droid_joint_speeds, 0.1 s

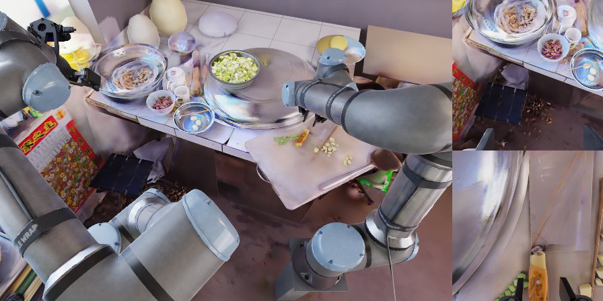R joints -81 -103 -112 -55 90 45, 533 -364 101, 0 0 -100, -59 -80 0, 40. L joints -44 -53 -110 -86 70 42, 372 376 435, 47 0 -88, 1 -100 0, 88. Camera -193 -28 940, 57 1 -82, 0 -100 -1

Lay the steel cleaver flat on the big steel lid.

[-0.01, -0.08, -0.03, 0.12, 0.00, -0.05, 0.55, 0.00, 0.00, 0.00, 0.00, 0.00, 0.00, 0.00]
